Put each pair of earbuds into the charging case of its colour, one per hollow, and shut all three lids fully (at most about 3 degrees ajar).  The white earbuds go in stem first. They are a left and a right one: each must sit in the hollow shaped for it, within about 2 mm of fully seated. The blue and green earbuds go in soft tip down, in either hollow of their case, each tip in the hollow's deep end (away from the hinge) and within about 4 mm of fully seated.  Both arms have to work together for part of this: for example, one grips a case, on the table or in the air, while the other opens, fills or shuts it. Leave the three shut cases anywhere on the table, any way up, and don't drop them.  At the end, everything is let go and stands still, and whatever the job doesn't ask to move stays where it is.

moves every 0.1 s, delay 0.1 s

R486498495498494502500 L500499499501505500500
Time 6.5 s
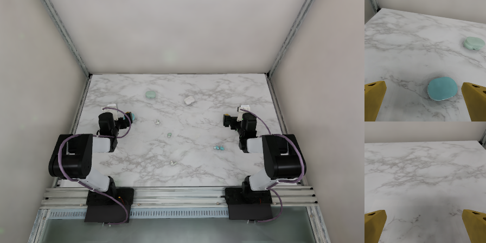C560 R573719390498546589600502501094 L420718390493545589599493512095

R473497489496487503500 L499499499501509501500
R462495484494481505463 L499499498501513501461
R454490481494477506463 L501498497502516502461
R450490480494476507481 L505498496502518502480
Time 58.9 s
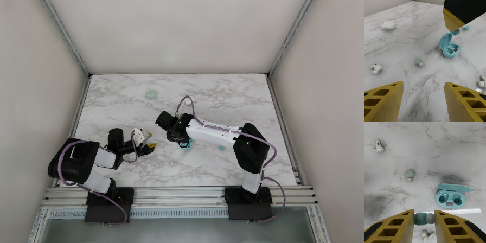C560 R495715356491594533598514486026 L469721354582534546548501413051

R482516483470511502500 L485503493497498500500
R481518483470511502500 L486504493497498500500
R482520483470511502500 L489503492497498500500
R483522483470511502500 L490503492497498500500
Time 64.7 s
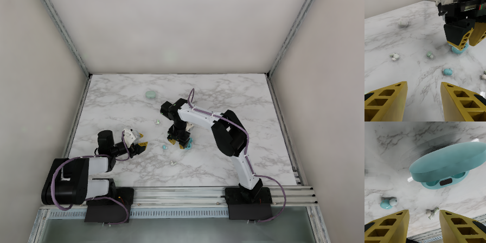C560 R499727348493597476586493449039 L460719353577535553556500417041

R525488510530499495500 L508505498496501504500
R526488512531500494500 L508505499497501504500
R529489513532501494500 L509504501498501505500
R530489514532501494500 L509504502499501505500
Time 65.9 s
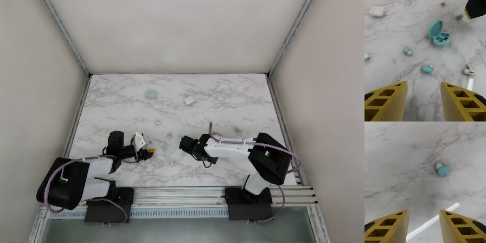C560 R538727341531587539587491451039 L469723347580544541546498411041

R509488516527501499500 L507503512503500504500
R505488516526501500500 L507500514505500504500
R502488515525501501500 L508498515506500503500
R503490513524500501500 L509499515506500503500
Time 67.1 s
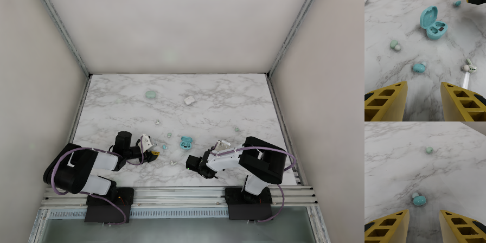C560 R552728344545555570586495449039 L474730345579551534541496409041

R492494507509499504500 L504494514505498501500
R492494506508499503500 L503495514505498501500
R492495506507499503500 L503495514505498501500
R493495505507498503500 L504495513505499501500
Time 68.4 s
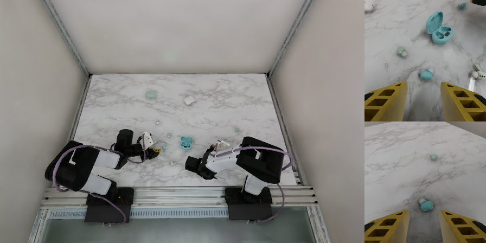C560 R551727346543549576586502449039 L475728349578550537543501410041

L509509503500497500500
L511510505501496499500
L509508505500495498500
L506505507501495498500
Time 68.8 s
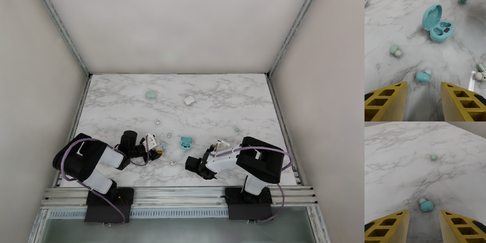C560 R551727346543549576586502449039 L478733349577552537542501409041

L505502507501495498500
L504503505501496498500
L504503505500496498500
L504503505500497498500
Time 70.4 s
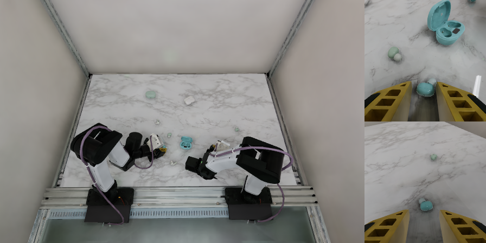C560 R551727346543549576586502449039 L481736352576550541546503411031

L499501498
L499501498499500500495
L499501498499500500495
L499501498499500500492
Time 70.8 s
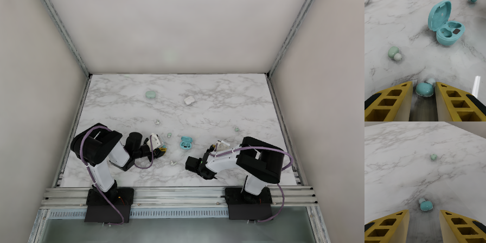C560 R551727346543549576586502449039 L481736352576550541547502412028

L499501498500500500494
L499501498
L499501498
L499501498
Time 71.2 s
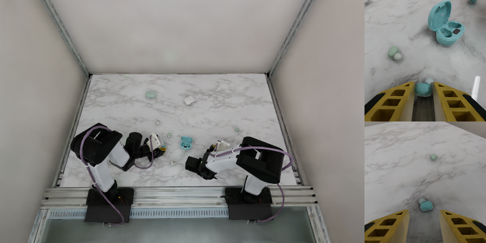C560 R551727346543549576586502449039 L481736352576550541547502412023

hold
L500501499500500500495
L500501500500500500506
hold
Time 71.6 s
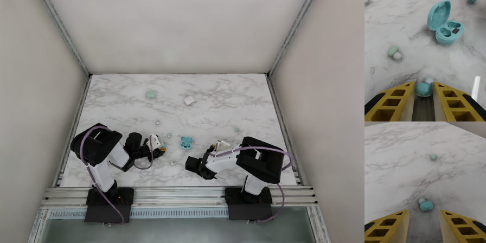C560 R551727346543549576586502449039 L481736351576549541547502412022

hold
hold
hold
hold
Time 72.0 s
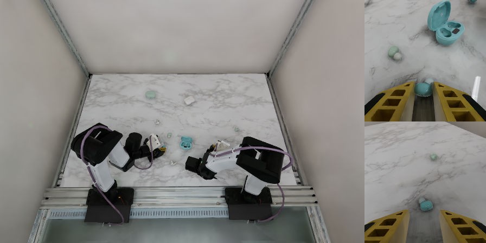C560 R551727346543549576586502449039 L481736352577549542547502412022

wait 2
R507497508498499500500 L500495499
R514494516497498500500 L500489499
R517490524497497502500 L505481499498499507500
R513488528498495503500 L511474500498498513500
R507489531496491503500 L517476502497497520500
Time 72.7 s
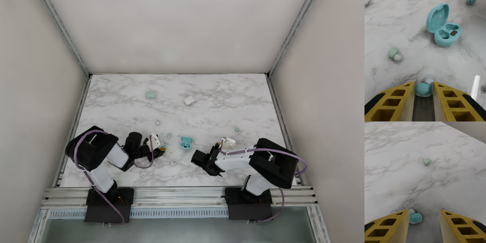C560 R558725349544552573586499449039 L482732351576551541546503411022

R506489532495488503500 L515487503495495525500
R505487534495487503500 L510501500491492530500
R503486535495485503500 L507505498491491533500
R502485537496484503500 L509500500493491533500
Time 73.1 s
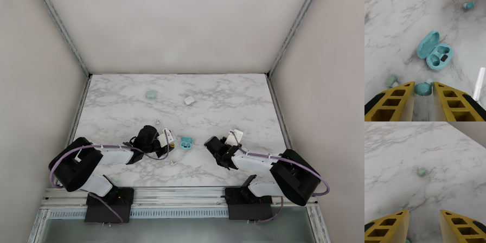C560 R565724354542557571587497451039 L492725352568561541544511411022

R502485537496484504500 L510497502495491532500
R502484537497483505500 L508502502495490533500
R500480539498483506500 L505504500495490534500
R498474544501483507500 L502503499495491534500
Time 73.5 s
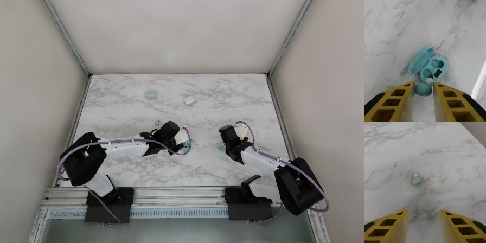C560 R574724361535568565591491460039 L503722352546579540542521412022

R497467549503483507500 L500501498496491534500
R499468549503484507500 L497501498496492534500
R501471548502484506500 L495502497497493535500
R503475545500484506500 L490505496497493534500
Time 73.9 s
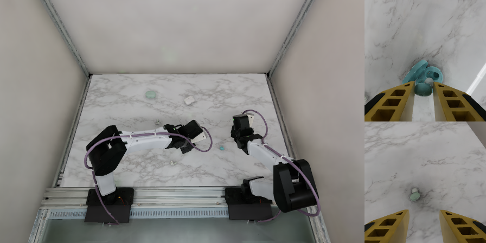C560 R579720370526573563595494469039 L512722353521589540540529413022

R505476542499484505500 L486507495497494534500
R500480532501487504500 L480505494498495527500
R499481529502488503500 L477502496499496519500
R499483528502490503500 L476500496500497513500
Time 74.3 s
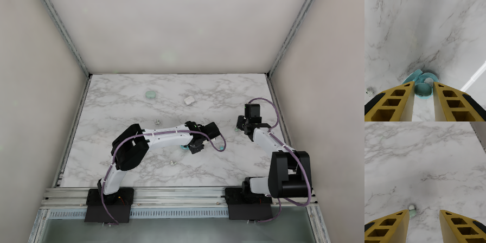C560 R583717378518577561597495477039 L516726353501592538536535414022

R502481531503492503500 L482498499501498509500
R503481528505494503500 L486498500502499507500
R502481525506495503500 L487498500502499507500
R501483524506495503500 L487499499501499507500
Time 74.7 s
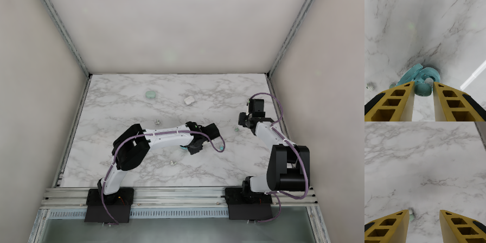C560 R585716381514580559598496483039 L514727352496592538536537414022

R502482525506496502500 L487500499501499507500
R502481526506496502500 L487500499501500507500
R502480526507496502500 L487500499501500507500
R503481526507497502500 L487501499501500507500
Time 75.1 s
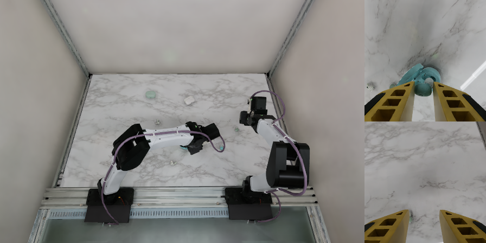C560 R586715383512581558599496485039 L514727352496592538536537414022

R503482525507497502500 L487501499501500507500
R501483523507497502500 L487501499501500507500
R499483521507498502500 L488501498500500507500
R499484519507498502500 L490501498500500506500
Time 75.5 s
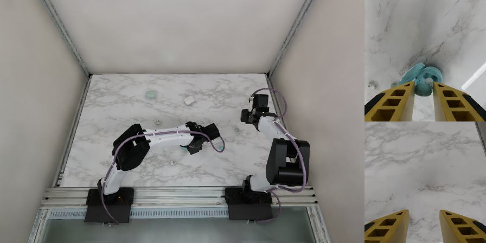C560 R588715385511581557599496487039 L513727353494592539535539415022

R499484519507498502500 L493501497500500504500
R499484520508498502500 L497501498
R499483520508498502500
R499485518507499502500
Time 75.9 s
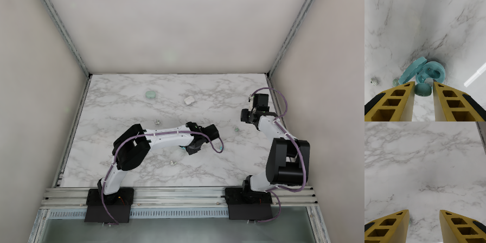C560 R587714386510581557599497487039 L510727352490591539534540415022

R499488514506499501500
R500492510505500501500
R500496506504500500500
R501498503
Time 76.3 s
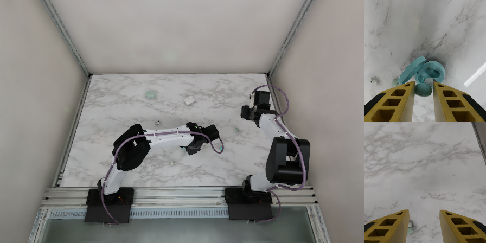C560 R587711389508579561599499488039 L510727352490591539533540415022

hold
L500500500500500500506
R500502498
R500503497
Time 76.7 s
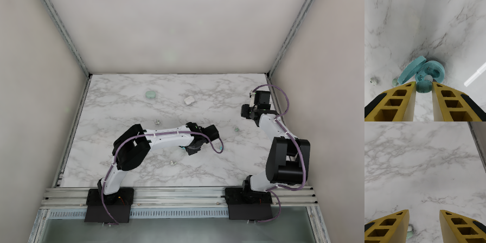C560 R587710390509577563599499488039 L510727352490591539533540415019

R500503497 L500500500500500500506
R500503497
R500503497
R500503497
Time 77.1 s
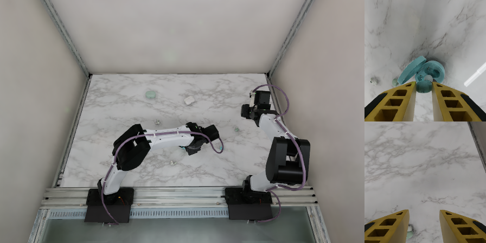C560 R587710390509577563599499488039 L510727352490591539533540415019

R500503497
R500502498
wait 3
L500500500497505500500
L500501500495511500500
L501501500493516500500
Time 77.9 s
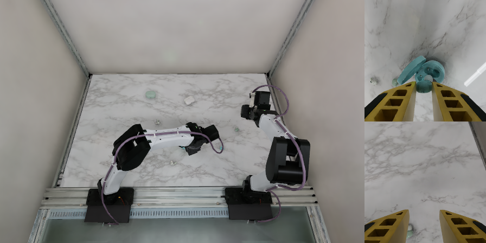C560 R587711390508577563599499488039 L510727352489591539532540414019

L505499499492520498500
L508495502492522495500
L510492503492522494500
L510492503494517493500
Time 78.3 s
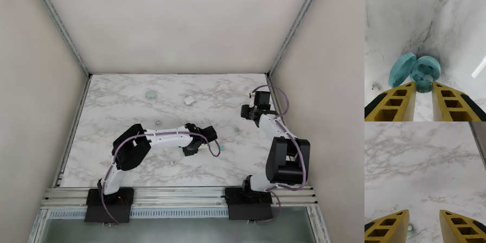C560 R587711390508577563599499488039 L508730351489593535515536408019

L510493503495511493500
L509495502497507492500
L509498502497504492500
L510500502497503492500
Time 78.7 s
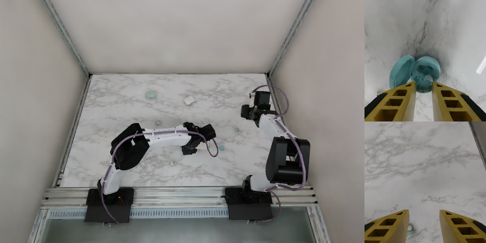C560 R587711390508577563599499488039 L508730351492594533505534406019

L510502502497503492500
L510504502497502492500
L510506502497502492500
L510507502496502492500
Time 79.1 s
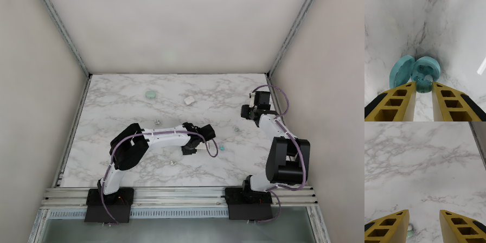C560 R587711390508577563599499488039 L508730351492594534505534406019

L510508502496502492500
L510508502496502492500
L510509502496502493500
L510509502496502493500
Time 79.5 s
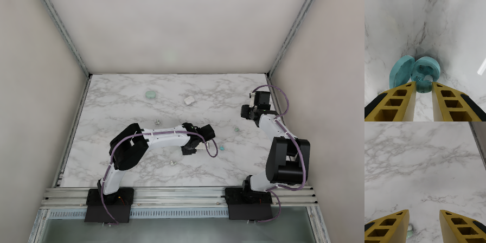C560 R587711390508577563599499488039 L508730351493594534505534406019

L510508502496502493500
L510508502496502493500
L510508502496502493500
L510508502496502493500
L510508502496502493500
L510508502496502493500
L510508502496502493500
L510508502496502493500
L510509502496502493500
L510508502496502493500
L510508502496502493500
L510508502496501493500
L509506501496501493500
L508504501496501494500
L508499501496502493500
L509494502496502492500
L510496502496502491500
L511497503496502491500
L511500503496502491500
L511502503496502491500
L511504503497502491500
L511506503497502491500
L511507503496502491500
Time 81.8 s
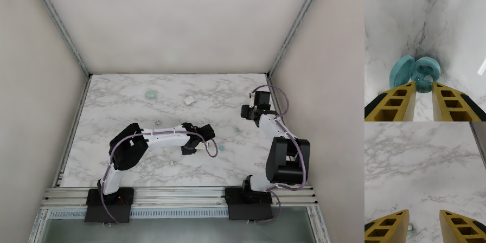C560 R587711390508578563599499488039 L508730351494594534504534406019

L511508503496502492500
L512508502496502492500
L512509503496502492500
L512509503496502492500
L512509503496502492500
L512509502496502492500
L512509502496502492500
L511509502496502492500
L511509502496502492500
L512509503496502492500
L512508502496502492500
L511509502496501492500
L511509502496501492500
L511509502496501492500
L512509502496501492500
L512509502496501492500
L508501501497501494500
L504493499498501497500
L507491501497501494500
L511489503496501492500
L512489503496502491500
L511489503496501491500
L511489503496501491500
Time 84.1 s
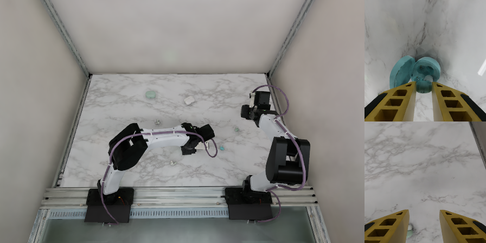C560 R587711390508578563599499488039 L508730351494594534504534406019

L511490503497501492500
L511490503497501492500
L511490503497501492500
L511490503497502492500
L510490502498502494500
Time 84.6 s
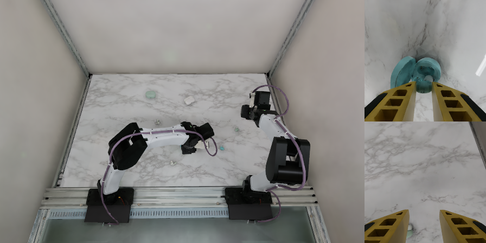C560 R587711390508578563599499488039 L508730351496595532505532405019

L509490501500502495500
L508491501501501496500
L505491503503500497500
L503492503503500498500
